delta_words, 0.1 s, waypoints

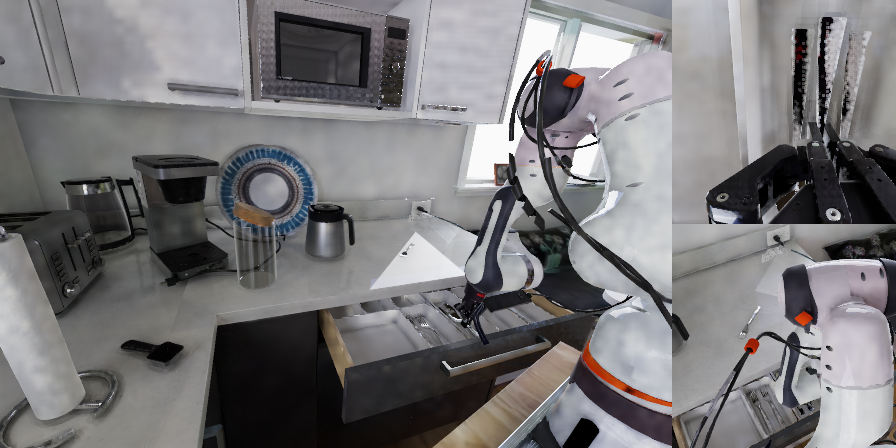R 447 570 724, -4 99 11, -94 0 -34, 8. Camera 437, 1 32 95, 100 -4 0

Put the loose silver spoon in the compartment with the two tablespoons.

R left 2 up 3 near 2 tipaway 1 open 16
